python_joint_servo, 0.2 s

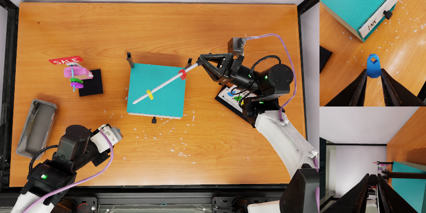R joints 2 115 64 50 -63 90, 474 -134 215, 41 91 0, -1 0 -100, 15. L joints -25 73 39 -28 14 26, 249 150 84, 31 -41 -86, -80 -60 0, 27. Camera 298 -3 755, 8 -2 -100, 0 -100 2
right.servo_j([0.039, 1.999, 1.111, 0.881, -1.100, 1.575])
right.gripper.move(0.015)
left.servo_j([-0.432, 1.281, 0.681, -0.489, 0.246, 0.454])
left.gripper.move(0.027)

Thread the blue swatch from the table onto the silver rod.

right.gripper.move(0.000)
left.servo_j([-0.357, 1.210, 0.509, 0.050, 0.494, 0.281])
left.gripper.move(0.021)
